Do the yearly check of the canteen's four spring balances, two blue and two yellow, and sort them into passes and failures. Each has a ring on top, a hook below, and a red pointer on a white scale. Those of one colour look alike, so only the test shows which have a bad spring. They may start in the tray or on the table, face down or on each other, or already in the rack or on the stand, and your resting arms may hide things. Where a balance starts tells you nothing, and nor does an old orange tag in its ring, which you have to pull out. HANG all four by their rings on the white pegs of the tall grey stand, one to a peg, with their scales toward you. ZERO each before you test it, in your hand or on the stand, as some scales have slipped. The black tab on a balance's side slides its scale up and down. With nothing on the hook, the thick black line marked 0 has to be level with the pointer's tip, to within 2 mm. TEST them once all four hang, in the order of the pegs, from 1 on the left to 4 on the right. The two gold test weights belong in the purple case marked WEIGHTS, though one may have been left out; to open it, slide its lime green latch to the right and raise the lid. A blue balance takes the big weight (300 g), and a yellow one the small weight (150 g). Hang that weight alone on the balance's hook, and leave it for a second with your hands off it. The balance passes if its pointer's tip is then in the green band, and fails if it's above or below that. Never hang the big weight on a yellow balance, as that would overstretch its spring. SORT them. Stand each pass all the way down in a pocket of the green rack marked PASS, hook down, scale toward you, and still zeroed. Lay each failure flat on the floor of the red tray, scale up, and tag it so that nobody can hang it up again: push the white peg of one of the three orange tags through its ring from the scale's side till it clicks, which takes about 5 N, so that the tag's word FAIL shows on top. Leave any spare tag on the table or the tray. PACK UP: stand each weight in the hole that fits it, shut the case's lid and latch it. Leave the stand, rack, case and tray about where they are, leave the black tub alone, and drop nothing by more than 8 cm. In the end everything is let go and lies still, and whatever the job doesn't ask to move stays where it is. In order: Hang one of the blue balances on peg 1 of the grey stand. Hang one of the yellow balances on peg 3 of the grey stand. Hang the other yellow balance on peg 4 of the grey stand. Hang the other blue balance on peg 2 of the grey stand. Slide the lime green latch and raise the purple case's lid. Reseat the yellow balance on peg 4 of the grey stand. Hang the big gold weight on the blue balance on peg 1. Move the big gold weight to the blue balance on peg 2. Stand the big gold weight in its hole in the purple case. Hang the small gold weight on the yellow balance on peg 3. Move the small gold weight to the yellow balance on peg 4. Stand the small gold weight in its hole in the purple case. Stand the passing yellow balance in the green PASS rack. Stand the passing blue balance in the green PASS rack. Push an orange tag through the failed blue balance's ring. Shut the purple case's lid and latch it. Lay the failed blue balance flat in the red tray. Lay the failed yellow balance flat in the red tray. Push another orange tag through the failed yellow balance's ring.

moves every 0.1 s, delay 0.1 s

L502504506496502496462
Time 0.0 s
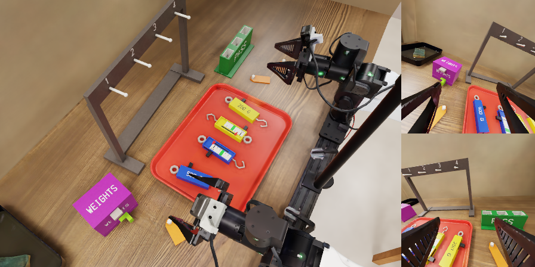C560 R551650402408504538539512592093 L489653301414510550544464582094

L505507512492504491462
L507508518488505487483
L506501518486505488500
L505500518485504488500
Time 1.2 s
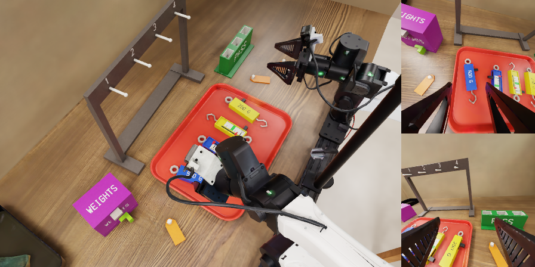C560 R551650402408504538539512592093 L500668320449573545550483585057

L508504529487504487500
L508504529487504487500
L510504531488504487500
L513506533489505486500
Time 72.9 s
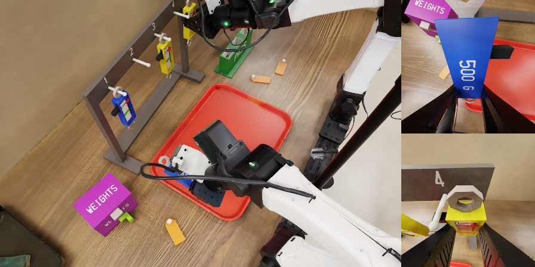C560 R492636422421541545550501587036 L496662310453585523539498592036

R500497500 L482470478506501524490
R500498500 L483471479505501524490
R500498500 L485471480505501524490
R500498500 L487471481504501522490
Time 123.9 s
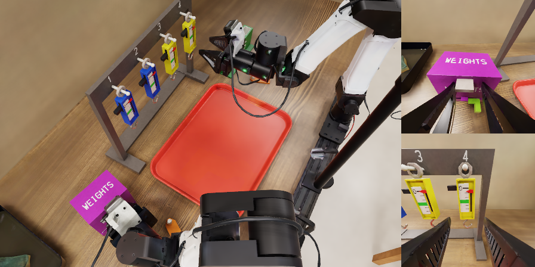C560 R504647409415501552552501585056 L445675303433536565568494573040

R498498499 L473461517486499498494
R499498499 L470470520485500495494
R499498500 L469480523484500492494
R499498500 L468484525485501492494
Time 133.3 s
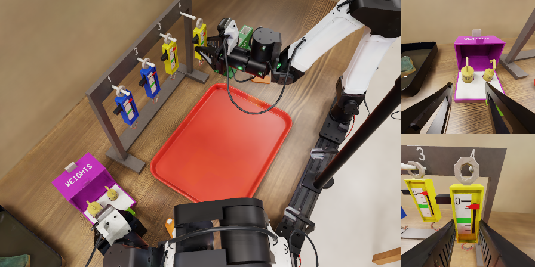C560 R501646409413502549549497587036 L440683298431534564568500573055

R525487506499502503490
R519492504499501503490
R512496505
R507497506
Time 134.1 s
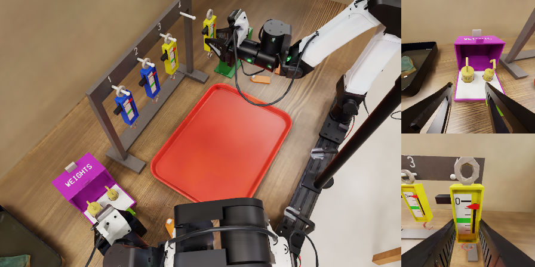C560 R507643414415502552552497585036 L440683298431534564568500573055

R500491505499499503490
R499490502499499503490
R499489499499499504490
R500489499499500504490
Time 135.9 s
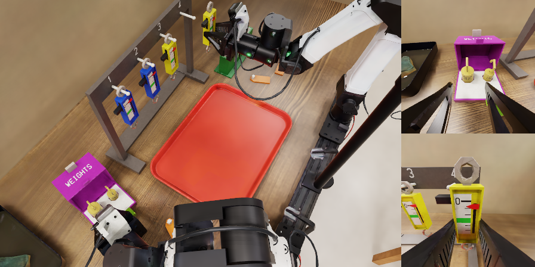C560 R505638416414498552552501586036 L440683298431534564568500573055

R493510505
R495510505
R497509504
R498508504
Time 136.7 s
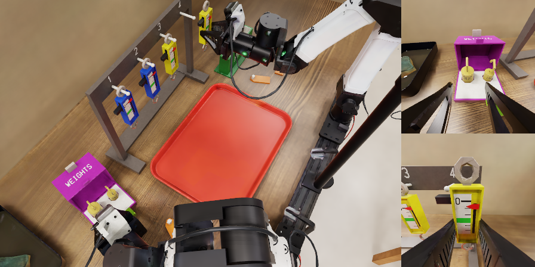C560 R504640417414499552552500586036 L440683298431534564568500573055

hold
hold
R496501503
R492500505
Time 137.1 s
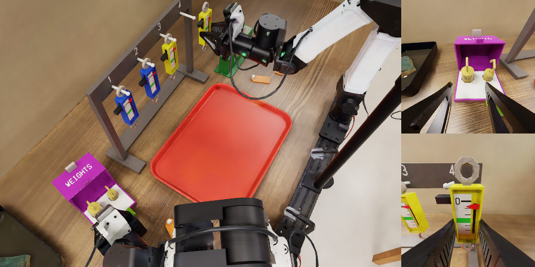C560 R503640418414499551551500586036 L440683298431534564568500573055

R491500505
R492500504
R494501503
R494501503
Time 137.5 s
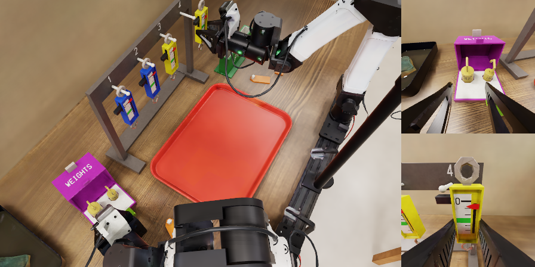C560 R500640420414499552552500586036 L440683298431534564568500573055

R493501503
R493501503
R496502502
R498503501
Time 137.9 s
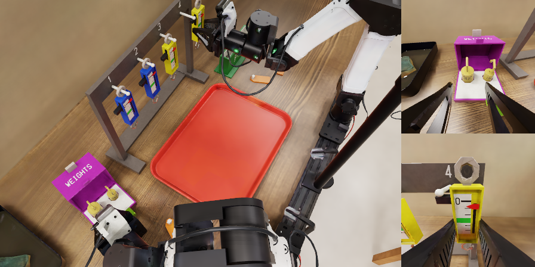C560 R498639420414498552552501586036 L440683298431534564568500573055

R499503500
R499503500
R500503500
R500503500
R500503500
R500503500
hold
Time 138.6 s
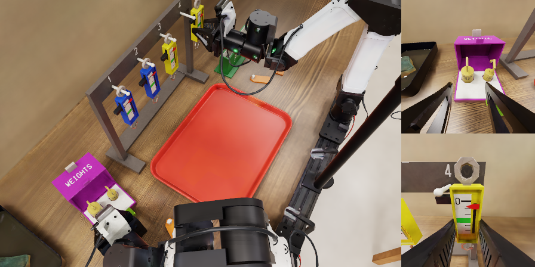C560 R498640421414499552552501586036 L440683298431534564568500573055

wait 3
R500497500500500501490
R500494500501500503490
R501492500501500504490
R501490500501500504490
R501492500501500503490
R501492500501500503490
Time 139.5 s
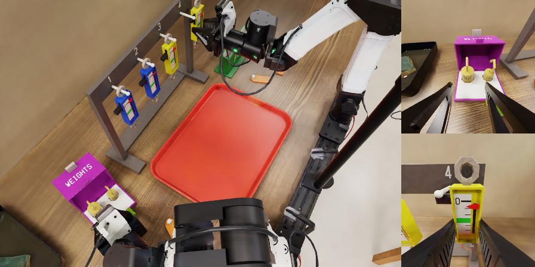C560 R498639421414497551551501586036 L440683298431534564568500573055

R501493500501500503490
R501493500501500503490
R501493500
R501493500
R501493500
R501495500
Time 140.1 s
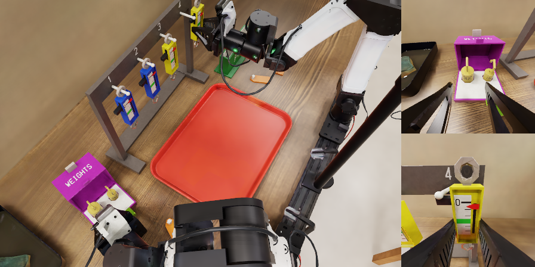C560 R498639421414496551551501586036 L440683298431534564568500573055

R501496499
R501497499
R501498500
R501498500
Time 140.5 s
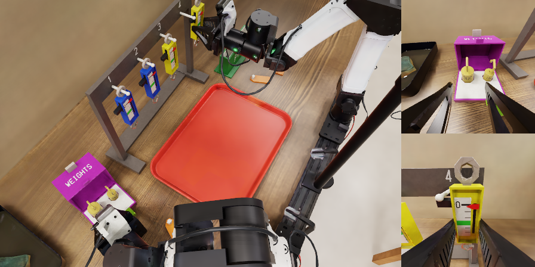C560 R498638421414495551551501586036 L440683298431534564568500573055

R501498500
R501498499
R501498500
hold
hold
R501498500
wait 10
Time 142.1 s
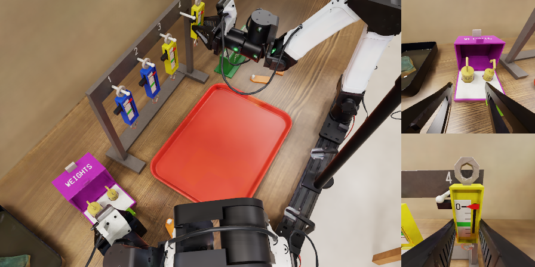C560 R498637421414495551551502586036 L440683298431534564568500573055

hold
R500507500499500497490
R499513500498500494490
R499516500498500493490
R499520500498500492490
R498518500498500493490
R498515500499500495490
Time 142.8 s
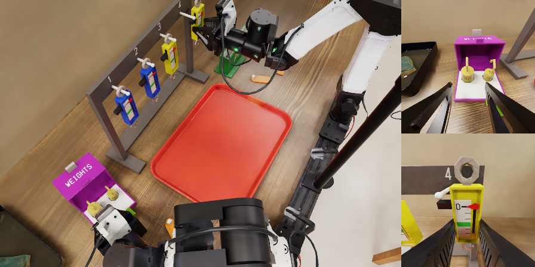C560 R498639421414498551551501586036 L440683298431534564568500573055

R499512500499500496490
R499512500499500496490
R506519499499499495490
R513527497498498493490
R524528491498498493490
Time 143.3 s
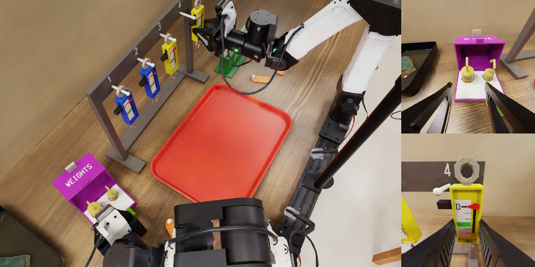C560 R499641421414500551551500586036 L440683298431534564568500573055

R531520485499499496490
R526511480
R518508476500500499490
R504507474500501500490
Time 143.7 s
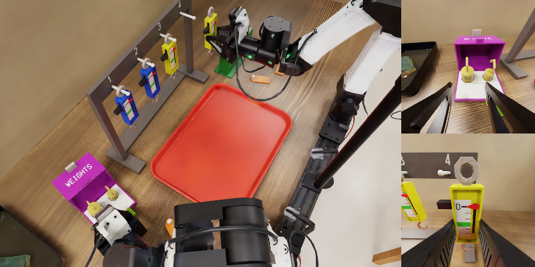C560 R508644417414502550550500586036 L440683298431534564568500573055

R496507477500502500490
R493508483500504500490
R493511488499504499490
R492513491499504497490
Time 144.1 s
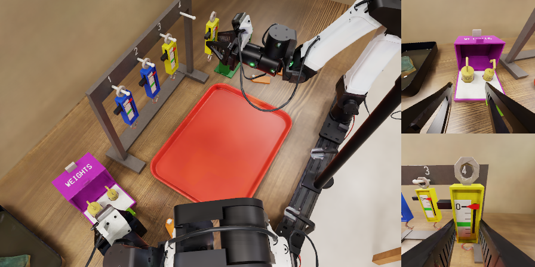C560 R507642409413497549549501587036 L440683298431534564568500573055

R493512495500504497490
R492509500500503498490
R490508503500502498490
R488507505
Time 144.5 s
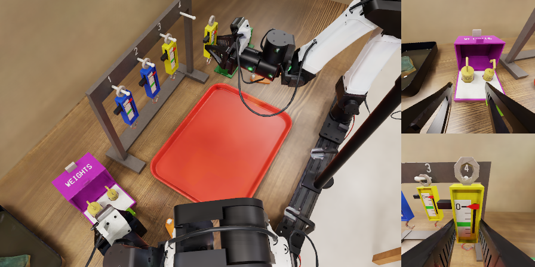C560 R507643407414497551551501586036 L440683298431534564568500573055

R487507505
R488507506
R490508505
R491509502
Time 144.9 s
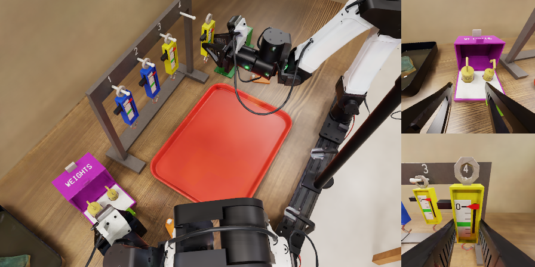C560 R505642409415496552552502585036 L440683298431534564568500573055

R492510500
R493510500500500497490
R493509500
R493509500
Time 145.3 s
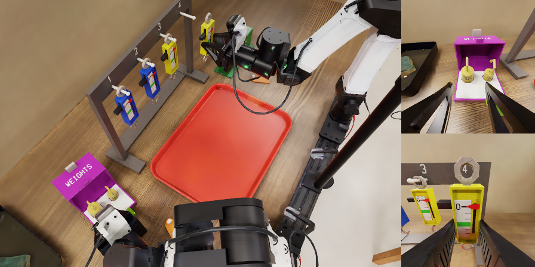C560 R504642409415497552552502585036 L440683298431534564568500573055

R495507500
R497504499
R498502499
R499501499
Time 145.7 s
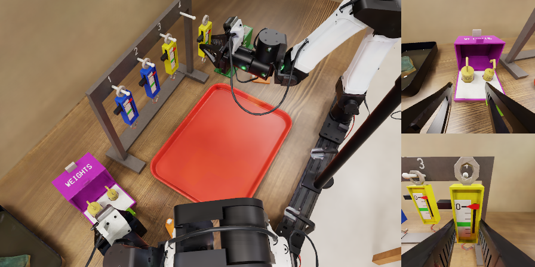C560 R503644409415498552552501585036 L440683298431534564568500573055

hold
hold
R492502502500499499490
R485503505500499498490
R488504505
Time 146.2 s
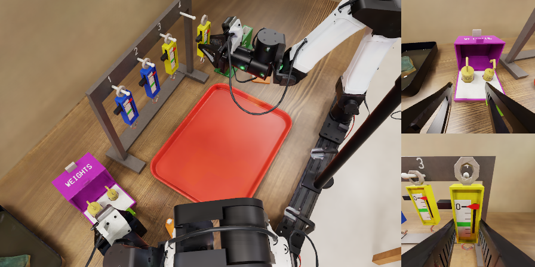C560 R501644409415498552552501585036 L440683298431534564568500573055

R495503504
R500501503
R500501503
R500501503
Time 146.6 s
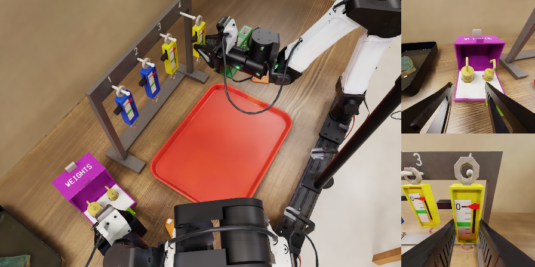C560 R499645410414499552552500586036 L440683298431534564568500573055

R500501503
R501501502
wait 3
R494501504
R490501506
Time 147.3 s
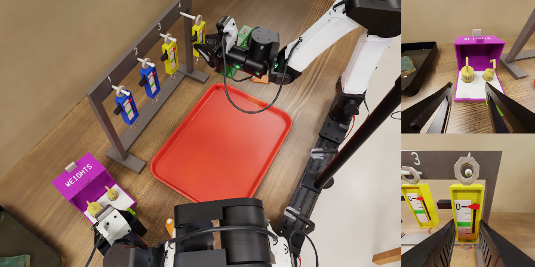C560 R499645411414500552552500586036 L440683298431534564568500573055

R487500507
R490499504
R492499504
R492500504
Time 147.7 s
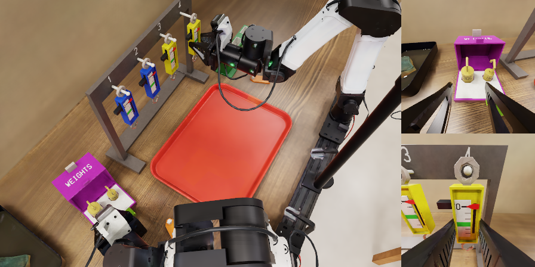C560 R496645413415500552552500585036 L440683298431534564568500573055

R492501504
R492501503
R492500503
R494500503
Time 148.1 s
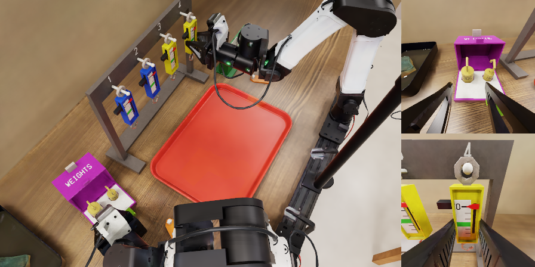C560 R493645414414500552552500586036 L440683298431534564568500573055

R496500501
R498500500
hold
hold
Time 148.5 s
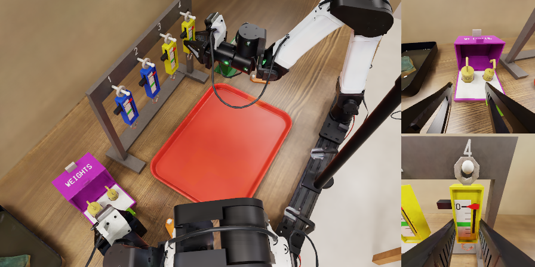C560 R492645415414500552552500586036 L440683298431534564568500573055

R499499500500500500522 L499500497500504501500
R499500500500500500522 L497501493501509501500
R511499490500499500514 L496499492502514502500
R523500480 L494494494503518506500
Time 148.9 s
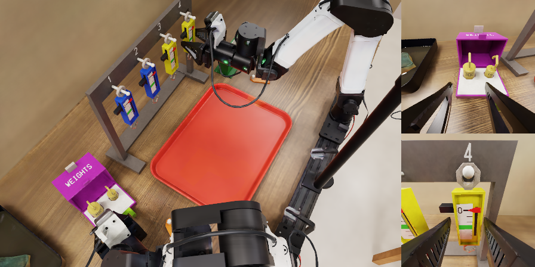C560 R492645415414499552552500586056 L440685295433536565569498572055

R529500477500498500500 L497491498503519507500
R537494482499499500500 L498493501503519508500
R544495493498502497500 L498493502504520508500
R543497497497503496500 L498494502504518508500
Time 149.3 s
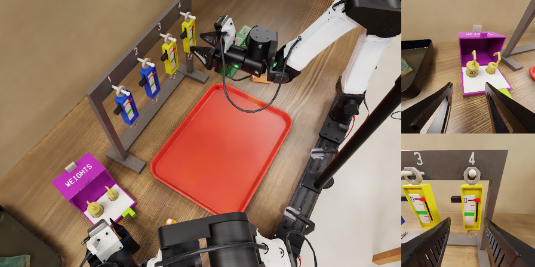C560 R501644409413502549549499587057 L438685292444533576580496560055

R544497503496504496500 L497494506503514508500
R545501507495504495500 L497494511502510508500
R549501511494505495500 L497497514502508505500
R548498512494505496500 L497497512502506504500
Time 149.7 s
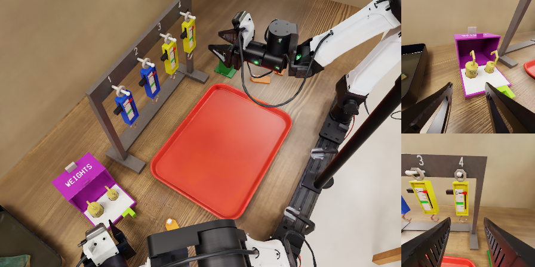C560 R515642411416510553553497585057 L437686292449529581584498554055

R547499510493504496500 L497495510502505504500
R545500509493503496500 L498494508502505503500
R544501507493503496500 L499495507502504502500
R543502506493503496500 L499495507502504502500
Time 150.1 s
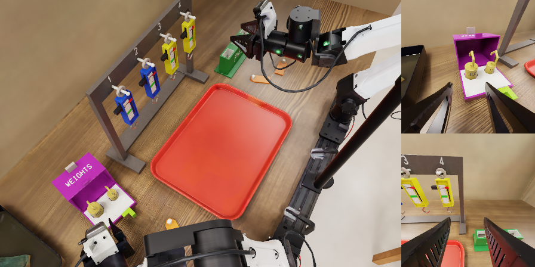C560 R528640415420519557557497582057 L437686293449528581585499553055

R541503505494503496500 L499496507502504502500
R538501504494502497500 L499496505501503502500
R532500502495501498500 L499497503
R526497500496500499500 L500498502
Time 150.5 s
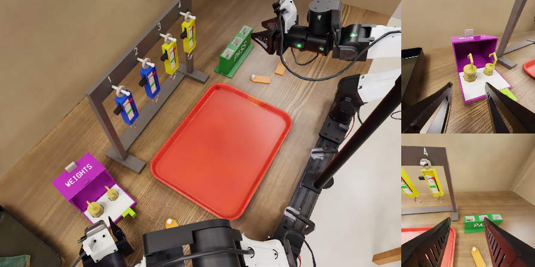C560 R544642418426530559562497579057 L436685294451527583586500551055

R519493499497500500500
R515492499
R509492499499499501500
R508495498
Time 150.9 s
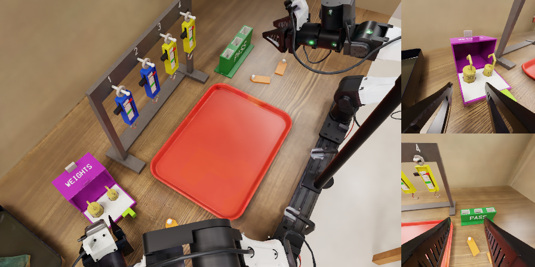C560 R550641418427533559563499578057 L436685295452526584587500550055

R507494498500499500500
R509495499
R509494499500500501500
R509494499500500501500
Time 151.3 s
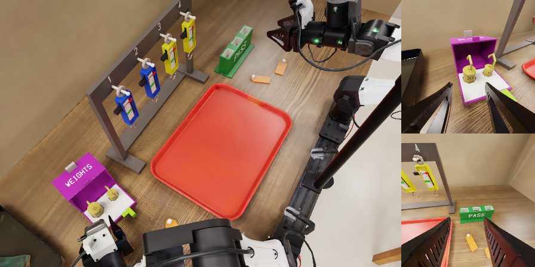C560 R553641418427535559563500578057 L436685295452526584587500550055

R508495499500500500500
R505495499
R503495499
R502496499
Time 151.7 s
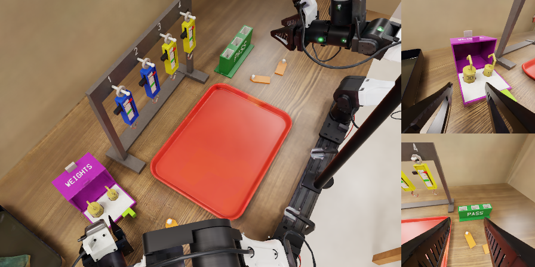C560 R555640419428536559563500577057 L436685295452526584587500550055

R501496499
R501496499
R501496499
R501497499
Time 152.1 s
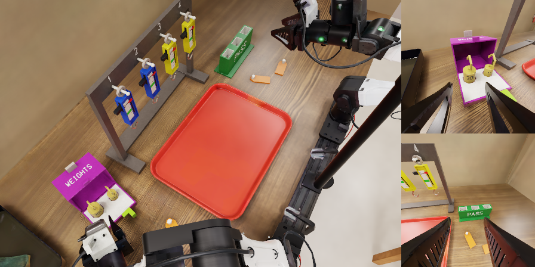C560 R555640418428536559563500578057 L436685295452526584587500550055

hold
hold
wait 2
L495503509500502500500
L489506519500504500500
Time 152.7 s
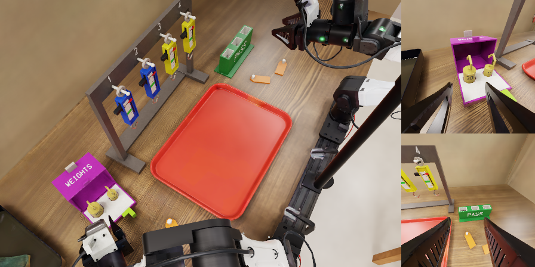C560 R556639418427535559563500578057 L436684295452526584587500550055

L485509525500504500500
L484513525
L487513518501500497500
L489512513501498496500
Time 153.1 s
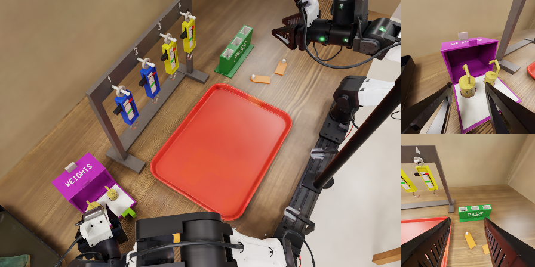C560 R556639418427535559563500578057 L433686304456525586589503545055

L492509505500498496500
L495507501500498497500
L496505498500498497495
L498506498500498497495
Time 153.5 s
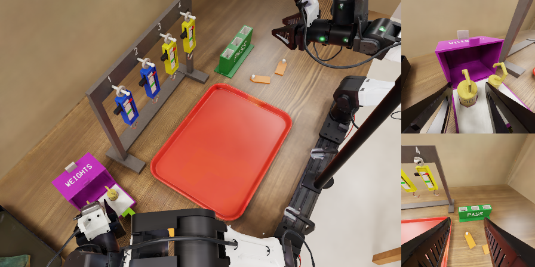C560 R556639418427535559563500578057 L431687307456525586589502545054

L498506498500499498494
L498506499500499498494
L498505499500499498494
L499503499500499499494
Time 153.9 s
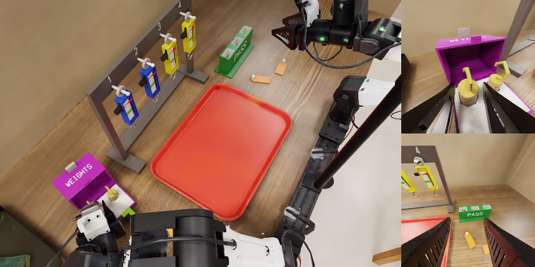C560 R556639418427535559563500578057 L431688306456526586589501546046

L499501499500500499494
L500501499500500499494
L500500500500500500494
L500500500500500500494
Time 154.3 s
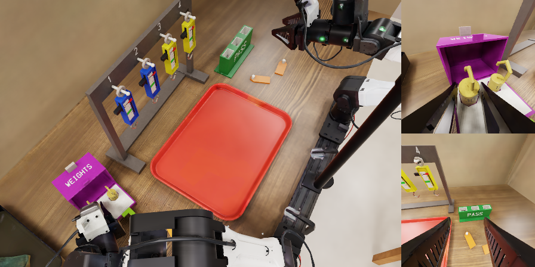C560 R556639418427535559563500578057 L430688306456526586589500546037

L500500500500500500494
L500500500500500500494
L500500500500500500494
L500500500500500500495
